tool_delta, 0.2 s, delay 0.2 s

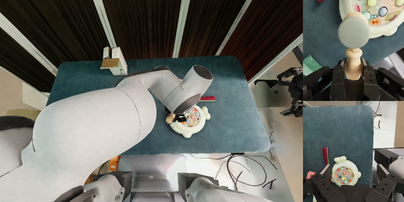R 428 437 197, 2 100 0, 0 0 -100, 85. L 85 671 216, -21 97 -14, 73 6 -68, 28. Camera 849, -3 91 42, 100 3 0

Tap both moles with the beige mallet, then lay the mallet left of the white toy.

R500500500 L437447484499503500472
